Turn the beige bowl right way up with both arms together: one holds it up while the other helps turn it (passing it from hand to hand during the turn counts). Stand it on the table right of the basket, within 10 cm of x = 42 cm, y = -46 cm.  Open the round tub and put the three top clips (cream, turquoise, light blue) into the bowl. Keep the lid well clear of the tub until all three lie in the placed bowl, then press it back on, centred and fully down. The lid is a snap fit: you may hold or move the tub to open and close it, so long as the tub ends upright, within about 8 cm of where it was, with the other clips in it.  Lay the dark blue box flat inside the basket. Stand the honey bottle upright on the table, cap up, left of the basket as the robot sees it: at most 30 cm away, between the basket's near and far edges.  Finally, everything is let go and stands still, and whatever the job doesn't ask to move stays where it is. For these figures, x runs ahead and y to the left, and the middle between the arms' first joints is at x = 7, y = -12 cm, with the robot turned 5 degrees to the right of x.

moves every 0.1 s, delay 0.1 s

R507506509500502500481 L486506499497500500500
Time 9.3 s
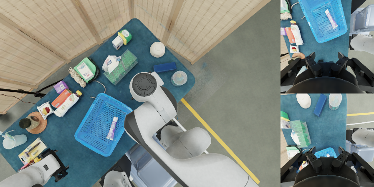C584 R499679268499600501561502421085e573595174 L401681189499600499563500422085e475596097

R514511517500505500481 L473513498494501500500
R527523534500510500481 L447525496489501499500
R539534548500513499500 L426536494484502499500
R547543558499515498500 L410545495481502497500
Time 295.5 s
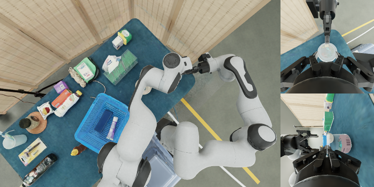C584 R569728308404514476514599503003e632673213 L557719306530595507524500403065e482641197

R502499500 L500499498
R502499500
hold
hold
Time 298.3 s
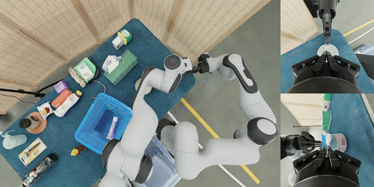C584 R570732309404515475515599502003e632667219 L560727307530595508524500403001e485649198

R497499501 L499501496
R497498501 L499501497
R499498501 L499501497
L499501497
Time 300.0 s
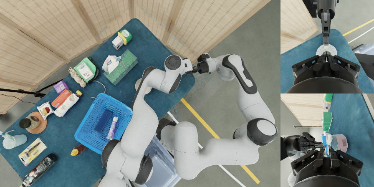C584 R570732309404514476513599503011e632668218 L560727306529595507524500403001e485648198

hold
hold
hold
hold
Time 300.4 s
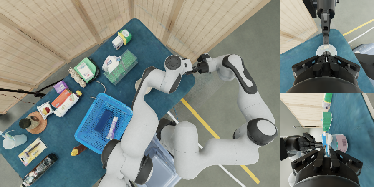C584 R570732309404514476514599502011e632668218 L560727306529595507524500403001e485648198

hold
R500502499
R506501500
R512501501
R517500503
R522500505e497492510
R527495508501500500539e497490513
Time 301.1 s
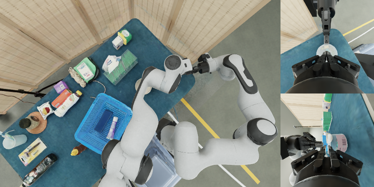C584 R572732309404514476514599502011e632668219 L559727306529595507524500403001e484648198

R530490510501500500539
R536483511501500500539 L501507501
R540476513501500500526 L501513501
R540472514502500500514 L501519501
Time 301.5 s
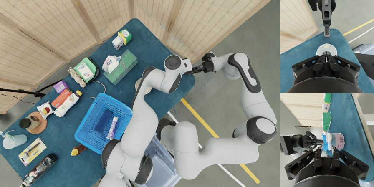C584 R580730311404514475514599501049e631668221 L559728306529595507524500403001e485648198

R539470515 L501524502
R527477512 L501526502
R516484509 L502527503
R507489507 L502526503
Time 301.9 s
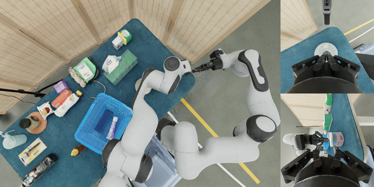C584 R590725313404516475516599502050e631667223 L559734306529595506524499403001e485650198

R502491505 L502526503
R502494503e496486509 L501532503
R503497501e497486507 L501538503
R504500498 L501537503
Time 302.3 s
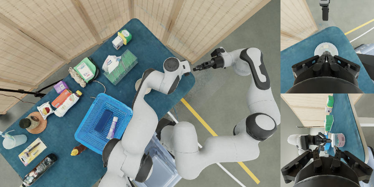C584 R589722315404513476513599502050e630665225 L559734306529595507524499403001e485650198

R503501498 L501535503
R501500498 L501533502
L501533502
R498501499 L501533502
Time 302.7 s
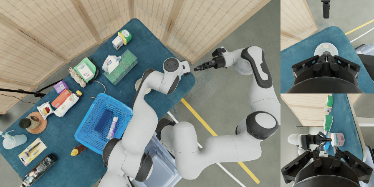C584 R591722314404516475515599503050e629662226 L559735306529595507525499403001e485651199

R497502499 L501533502
R497501500 L501533502
R497500500 L501533502
R498500500 L501533502
